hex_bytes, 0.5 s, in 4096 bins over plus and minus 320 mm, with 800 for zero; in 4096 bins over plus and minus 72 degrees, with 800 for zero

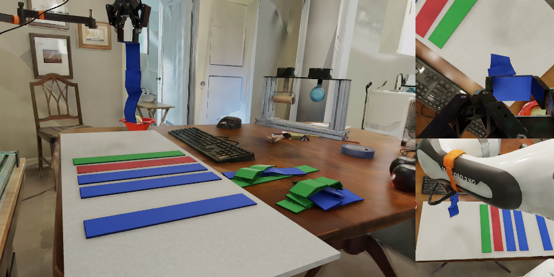R -238 -91 867, -1 100 2, -93 -2 37, 49. Camera 249, 1 22 98, 100 -5 0

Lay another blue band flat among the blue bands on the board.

8A04A97C97F880095D963
